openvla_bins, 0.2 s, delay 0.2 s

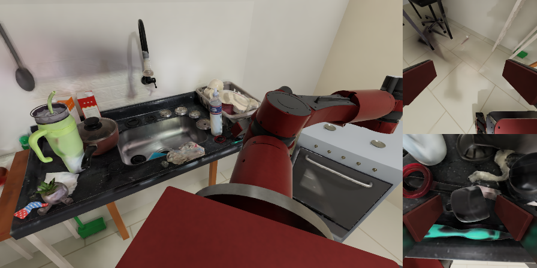R 187 6 964, -28 44 86, 85 -31 43, 71. L -566 758 204, -71 35 61, 36 -57 74, 92. Base. Head -69 37. Camera 606, 1 -80 -60

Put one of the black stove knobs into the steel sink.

128 128 128 128 128 128 6 128 128 128 128 128 128 254 128 128 128 128 128
